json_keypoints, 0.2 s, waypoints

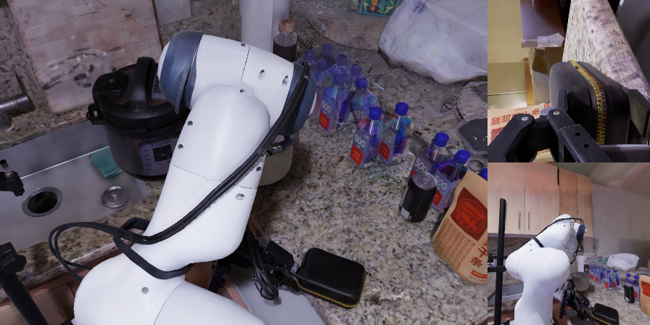R 328 15 29, 28 -94 -19, -5 18 -98, 54. Camera -124 -239 921, 51 47 -72, 68 -73 0
{"arm": {"points": [294.6, 128.3, 51.2, 329.9, 8.5, 65.3, 325.9, 21.8, -7.8]}}

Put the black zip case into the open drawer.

{"arm": {"points": [289.1, 129.2, 77.8, 323.3, 13.0, 71.9, 321.4, 19.3, 38.0]}}
